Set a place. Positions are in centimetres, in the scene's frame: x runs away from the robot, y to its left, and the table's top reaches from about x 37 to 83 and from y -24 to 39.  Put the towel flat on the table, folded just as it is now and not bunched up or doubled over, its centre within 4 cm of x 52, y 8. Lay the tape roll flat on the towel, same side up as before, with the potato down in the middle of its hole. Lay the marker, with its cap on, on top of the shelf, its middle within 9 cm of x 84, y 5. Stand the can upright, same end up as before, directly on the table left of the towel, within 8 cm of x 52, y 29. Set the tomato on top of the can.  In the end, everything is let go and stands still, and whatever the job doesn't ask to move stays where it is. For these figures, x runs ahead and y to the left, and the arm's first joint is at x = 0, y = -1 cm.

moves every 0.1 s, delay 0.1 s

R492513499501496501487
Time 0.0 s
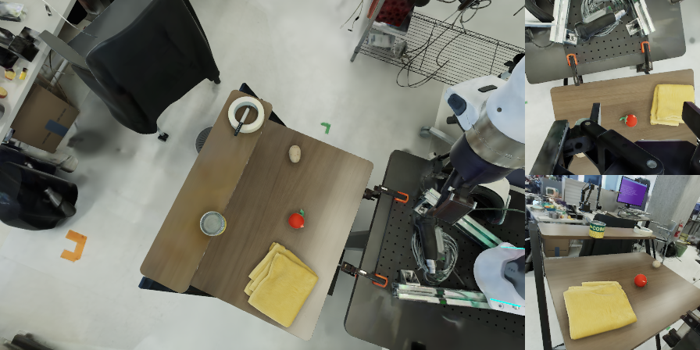C577 R580627269511596474451482415089e674540226

R484525499501492502487
R477537498502488503490
R473543498502486503500
R472545498502485503500
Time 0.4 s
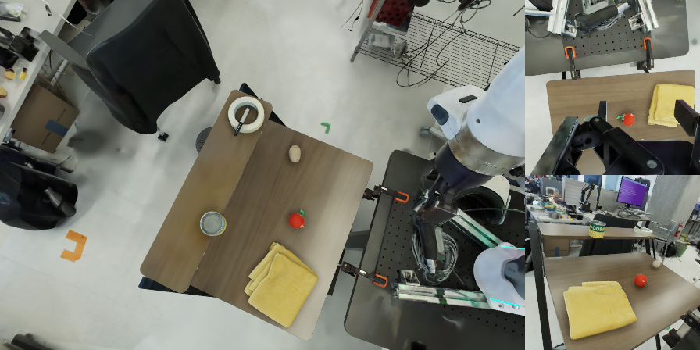C577 R576634268511596475457482412077e671539227

R479532499502489502500
R479531500502489502500
R477532500502488503500
R475536500503486504500
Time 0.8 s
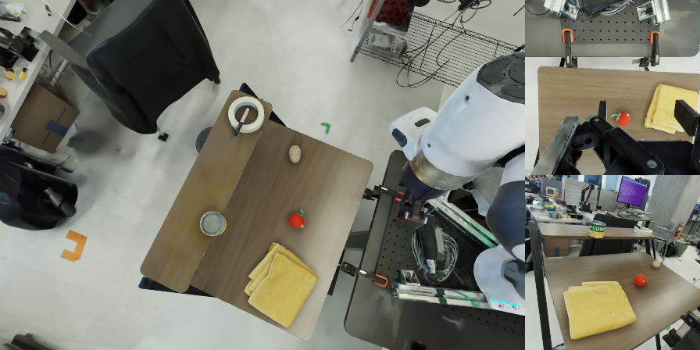C577 R570645267512597478467483407077e663539230

R480529500502489503500
R480531500502489503500
R478533501502488503500
R474537500503487504500
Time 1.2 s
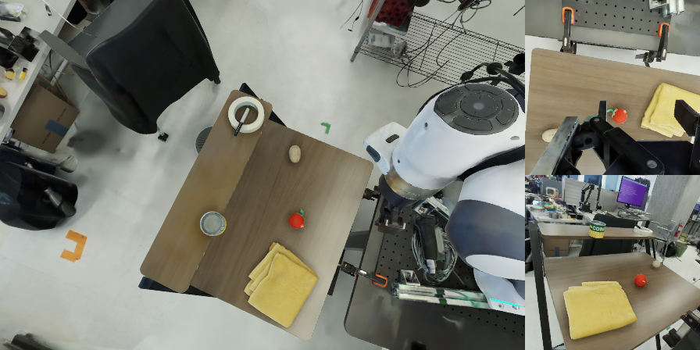C577 R564654267511598481478484404077e656540232

R480529500502489503500
R479532499502489502500
R477533500502488503500
R472537501503486503500
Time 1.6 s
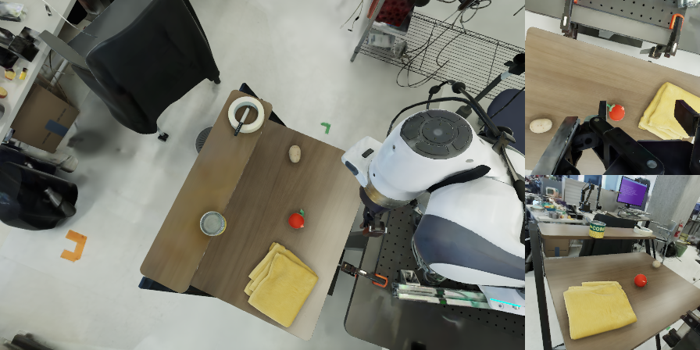C577 R558664266511598484489486402076e648541234

R477528501502489503500
R475530501502489502500
R473532502502488503500
R469536502503486504500
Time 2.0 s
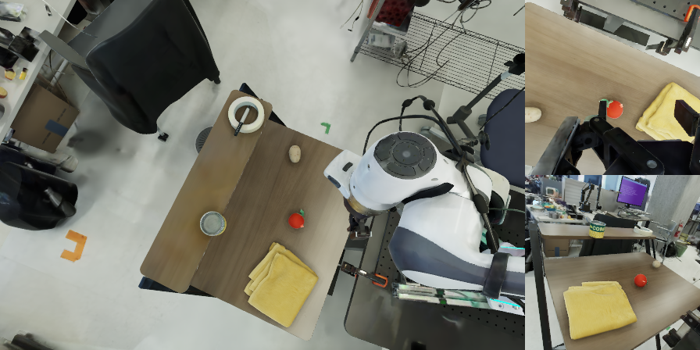C577 R552674265510599487500487401077e640543236

R475528503502489503500
R474531502502488502500
R472532503502487503500
R468537503503486503500
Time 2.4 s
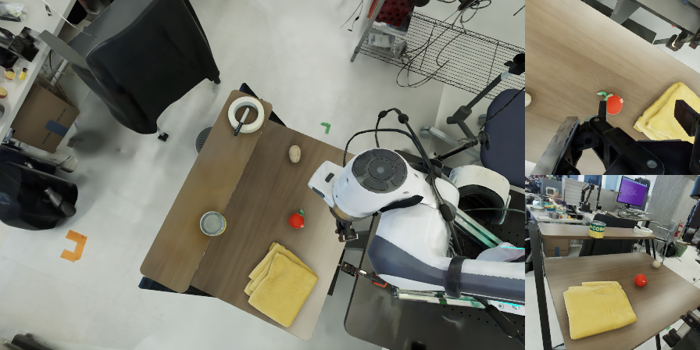C577 R546684265508599490511489401077e631547238

R474529503503489502500
R473532502503488502500
R471533502503487503500
R468537502503486504500
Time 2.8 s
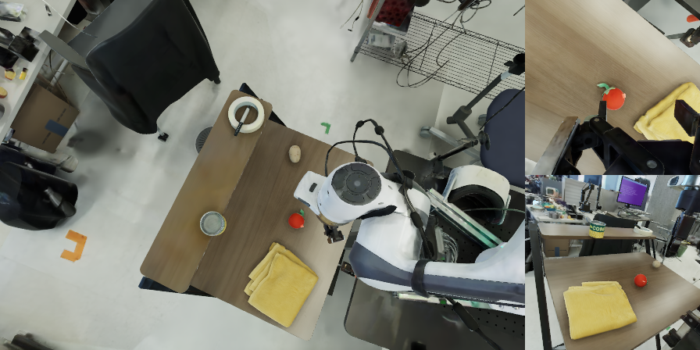C577 R540693264507599493522491403077e622552239

R474529503502489503500
R475533503502488503500
R475536503503487503500
R474538503503486504500
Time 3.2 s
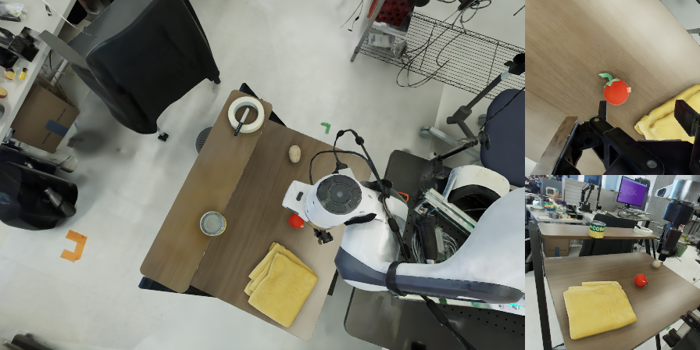C577 R534703263505600495532493406077e614557241

R478532502502489503500
R482530503502490503500
R485526504502490503500
R488523504502491503500
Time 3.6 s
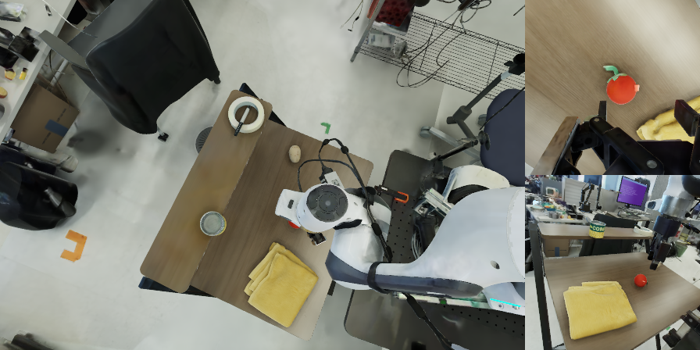C577 R530713263504600497542496409077e608564243

R489520504502492502500
R490517503502493502500
R490513503501494502500
R491511503501495502500
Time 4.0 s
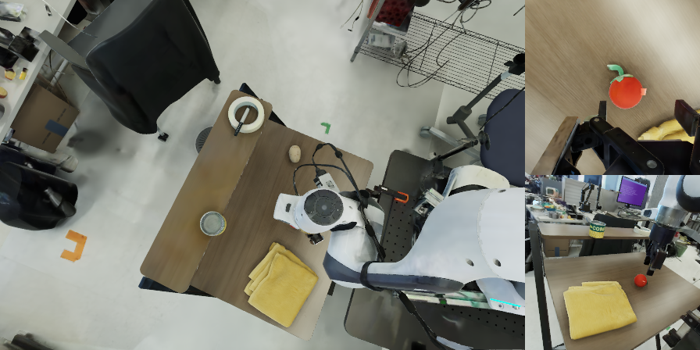C577 R529719263503600499547497412077e604568243

R491510503501495502500
R491510503501495502500
R492510503501495502500
R492507503501496502500
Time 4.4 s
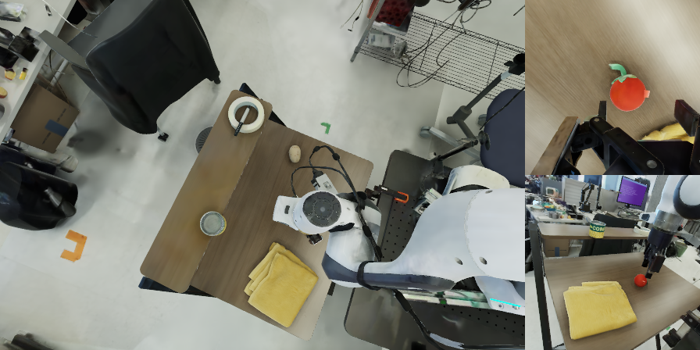C577 R529722263502600499550498413077e602570244

R493504503501497502500
R493501503501497502500
R493500503
R493499503
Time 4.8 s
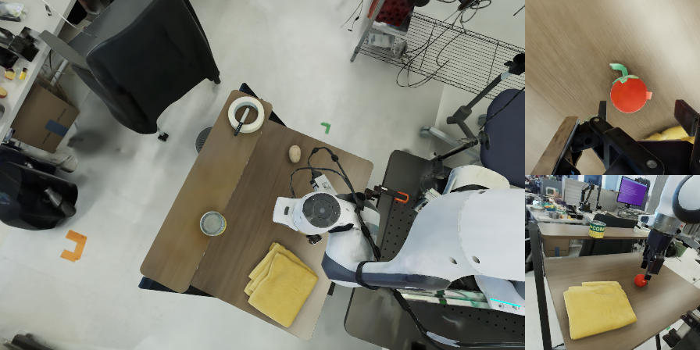C577 R528724263502600499551499414077e602571244

R494500503
R495500503
R497501502
R498501501
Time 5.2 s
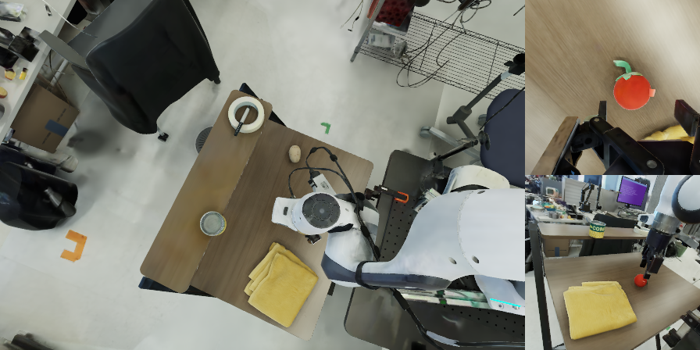C577 R527723264501600500553500415077e602571244

hold
hold
hold
hold
hold
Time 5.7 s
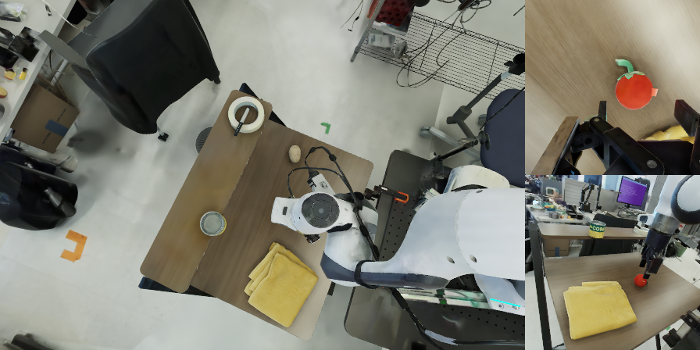C577 R527724264500600500553500415077e601571244

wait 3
R500509501
R499516502
R499521503
R498523503
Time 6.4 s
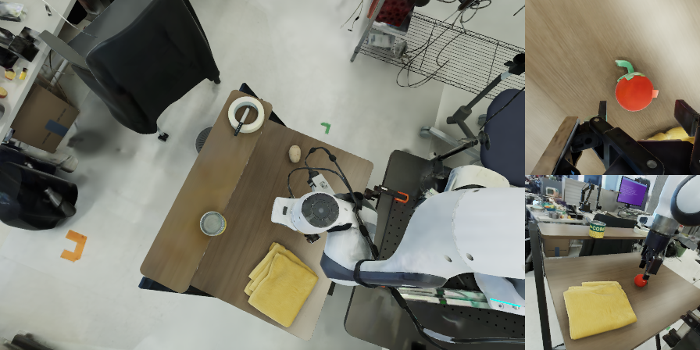C577 R527726264500600500553500415077e601573245

R497520503
R497516502
R498513501
R499511501
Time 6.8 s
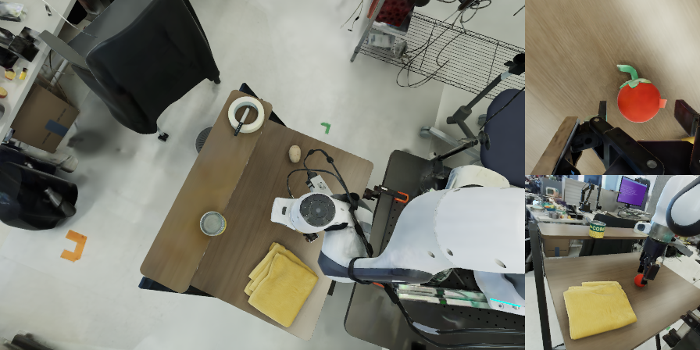C577 R527731265500600500553500415077e598577246

R500510500
R500510500
R500508500
R500505501
